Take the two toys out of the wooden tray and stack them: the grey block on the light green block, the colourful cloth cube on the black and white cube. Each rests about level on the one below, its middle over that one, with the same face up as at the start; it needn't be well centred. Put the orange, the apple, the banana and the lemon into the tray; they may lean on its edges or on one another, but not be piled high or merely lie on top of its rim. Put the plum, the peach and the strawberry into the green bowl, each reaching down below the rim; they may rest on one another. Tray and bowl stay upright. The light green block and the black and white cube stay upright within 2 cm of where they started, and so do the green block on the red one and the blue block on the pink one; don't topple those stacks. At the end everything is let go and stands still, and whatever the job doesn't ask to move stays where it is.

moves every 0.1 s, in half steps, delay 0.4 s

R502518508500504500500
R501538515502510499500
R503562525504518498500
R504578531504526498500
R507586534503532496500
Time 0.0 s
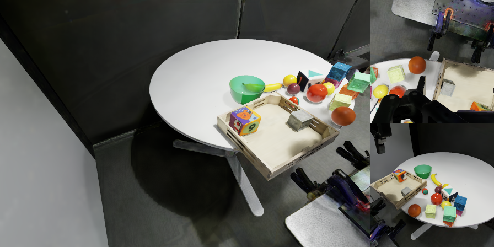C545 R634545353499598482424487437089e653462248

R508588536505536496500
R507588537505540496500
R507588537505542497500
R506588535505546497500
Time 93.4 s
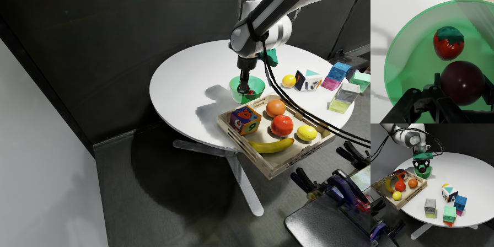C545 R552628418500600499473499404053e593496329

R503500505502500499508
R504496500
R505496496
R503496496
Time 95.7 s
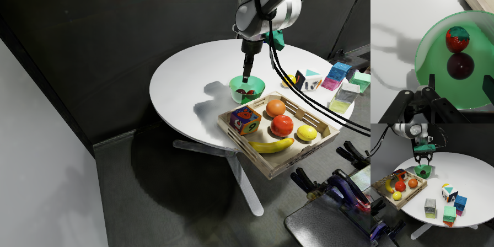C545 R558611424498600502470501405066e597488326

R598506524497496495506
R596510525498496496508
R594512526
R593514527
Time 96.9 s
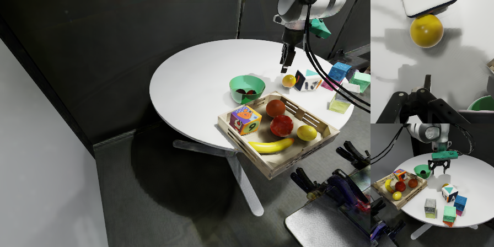C545 R599612433500600499470499404076e611485332

R533520528
R527520529
R523518529
R519518531
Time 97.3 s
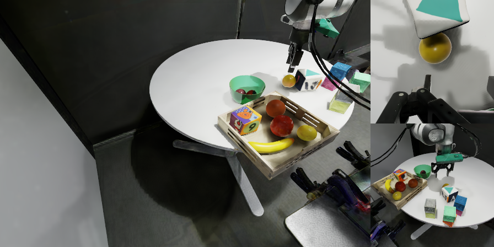C545 R606613435500600499471499404076e614486333

R519518531
R517518532
R517518532
R512516530
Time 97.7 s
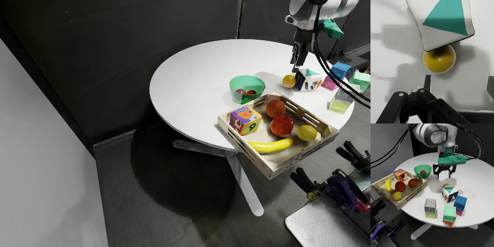C545 R610614435500600499471499404076e615486334

R507516528
R502514528
R500514527
R500514527
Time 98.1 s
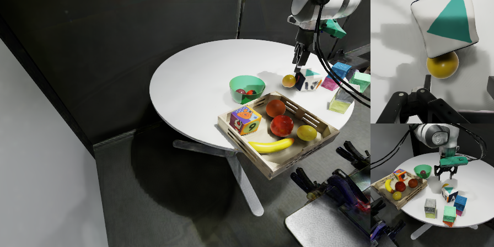C545 R613615436500600499471499404076e616487335

R500514522
R499512516
R498506510
hold
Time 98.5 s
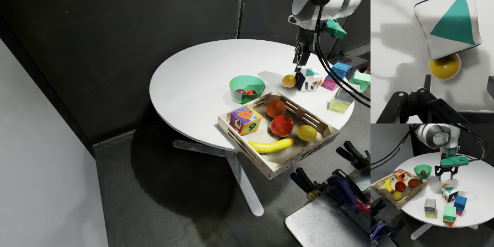C545 R614615438501600500471500404076e616488336

R497496499
R497494495
R499496494
R501496493
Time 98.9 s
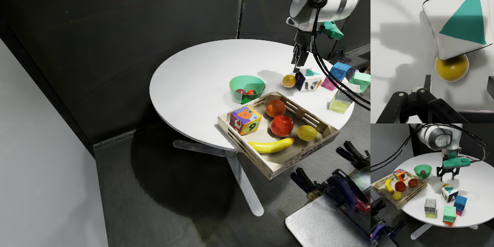C545 R614617440500600500472500404076e617490337

R501496493
R501496493
R501496493
R501496493
R501496493
R501514493
R502534495
R502558495
R502574499
R501572506
R502568513
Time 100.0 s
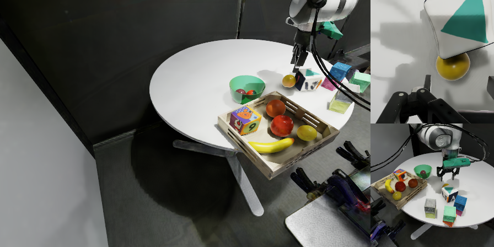C545 R614618440500600500472500404076e617491338

R501558515
R501550520
R500544522
R500536522
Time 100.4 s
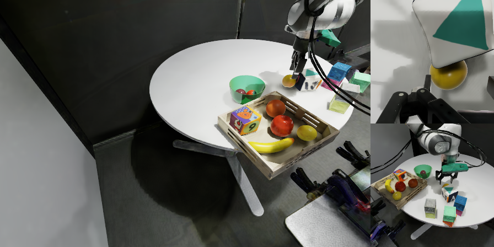C545 R614625438500600498471498404076e616493340

R500532522
R500532522
R500534522
R500536522
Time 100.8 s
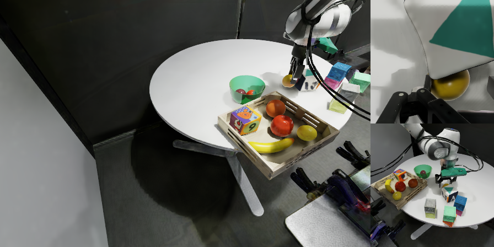C545 R614631437500600497471497404076e616496341

R500532522
R500526522
R498520523
R498516523
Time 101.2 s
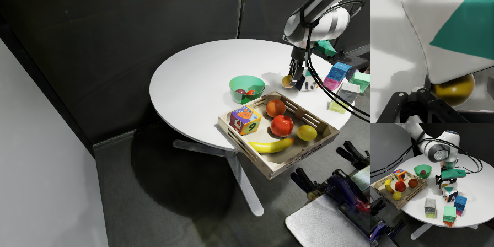C545 R614633437500600497471497404076e616498342

R498514519
R499510512
R501506506
R501500502500498500460
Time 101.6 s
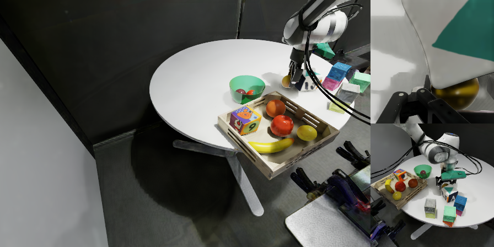C545 R614635438500600499471499404076e616500343

R500496500500498500460
R499496498500500500460
R500496496499500498460
R499498494497500499460
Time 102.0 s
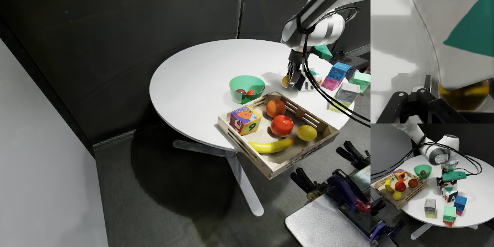C545 R614637440500600500472500404074e616501344

R499498494497500499460
R499498494497500499460
R501498493
R501498493
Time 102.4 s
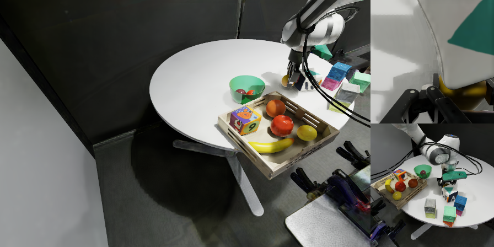C545 R614637440500600500472500404057e616502344

R501498493
R502498495
R502498495
R502498495
R503498496
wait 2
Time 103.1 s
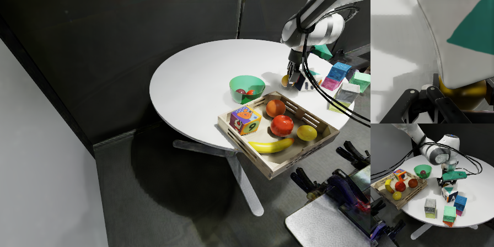C545 R614637440500600500472500404057e616502344

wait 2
R502474499
R499450498
R485410492502510499490
R470378483502520499490
R450378471502532499490
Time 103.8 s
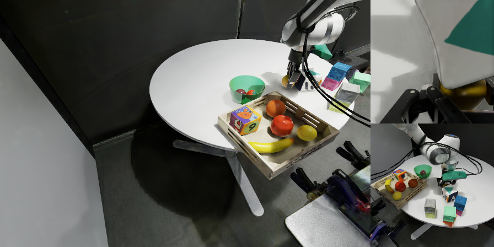C545 R614637440500600499473499404057e616500344

R435390458502540499490
R427418449502544499490
R427440444501546497490
R427460444501550497490
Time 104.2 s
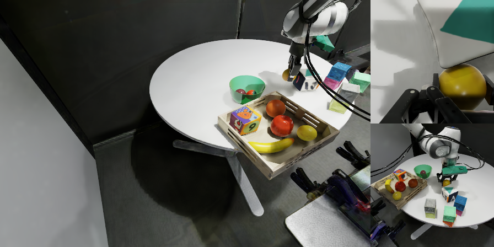C545 R610624440500600499466499406057e615495340

R428468448501552497490
R427474449502554499490
R426478451502554499490
R423482450503554501490
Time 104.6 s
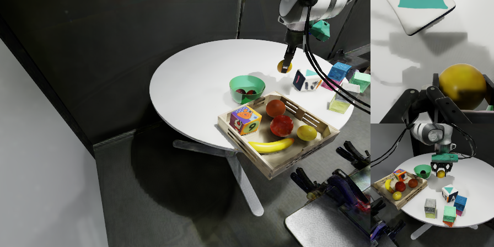C545 R599614434500600499449499414057e611487333

R419486452503554501490
R418490453503554501490
R417494456504554503490
R417500456504552503490
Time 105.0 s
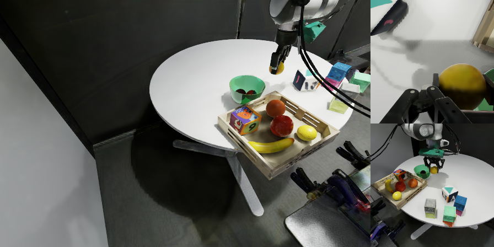C545 R587611427501600499429500429057e606484328

R418506457504548503490
R422520462504544503490
R425532465504540505490
R449530482504530505490
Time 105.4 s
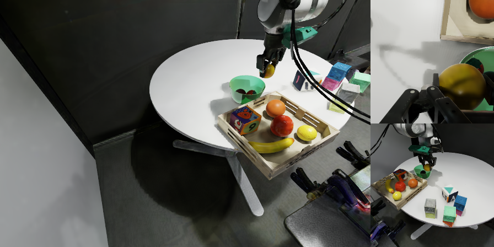C545 R574610420502600498414501449057e601482323

R464546495506522504490
R476554505506518504490
R479558508506514504490
R482558509505510502490
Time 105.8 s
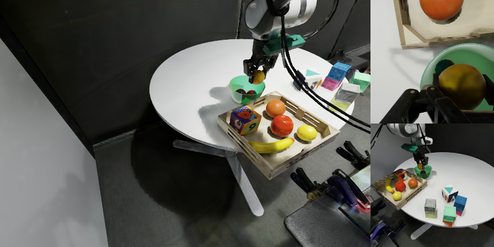C545 R562612412502600497406501467057e596483320

R483552510506508504490
R483544515506506504490
R484538517506506504490
R484530517504504505490
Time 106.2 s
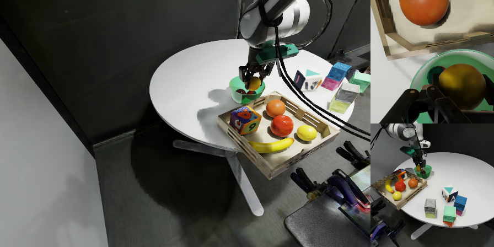C545 R560618410502600497404501473057e593485320

R482526518505504506490
R483526519505504506490
R484528521505504506490
R484528521505504506490
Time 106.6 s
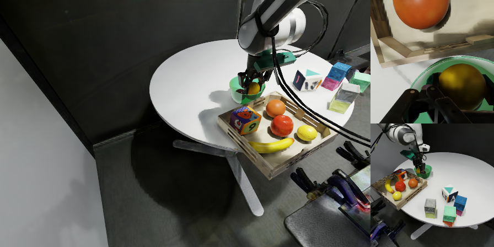C545 R560623409503600497403502474057e591488321

R484524521505504506490
R484518521505504506490
R484514521505504506490
R484510521505504506490
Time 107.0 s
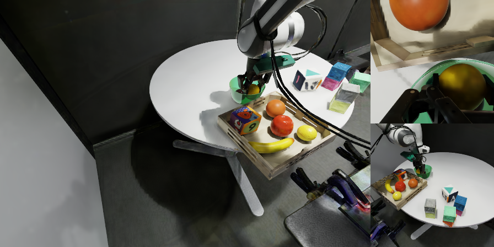C545 R560625409503600497403502475057e591489322

R484510521505504506490
R484510521505504506490
R488510517504502505514
R493508512504500503514
